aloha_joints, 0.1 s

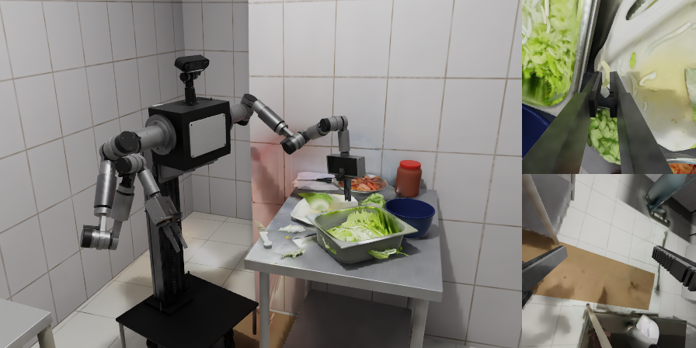R joints 118 -58 -72 -141 44 132 -19, 402 -414 118, 59 -4 -80, 46 -80 38, 92. L joints -152 -97 120 -57 -22 106 74, 683 254 125, 16 -4 -99, -95 26 -17, 8. Torso joints 651. Base. Camera 1371 -1351 851, -54 77 -34, 82 57 0
[-2.654, -1.695, 2.088, -1.003, -0.388, 1.845, 1.293, 0.09, 2.058, -1.007, -1.262, -2.466, 0.776, 2.309, -0.327, 1.00, 0.651, 0.000, 0.000, 0.000]

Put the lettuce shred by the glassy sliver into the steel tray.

[-2.661, -1.738, 2.109, -0.962, -0.333, 1.665, 1.269, 0.05, 2.058, -1.007, -1.262, -2.466, 0.776, 2.309, -0.327, 1.00, 0.651, 0.000, 0.000, 0.000]
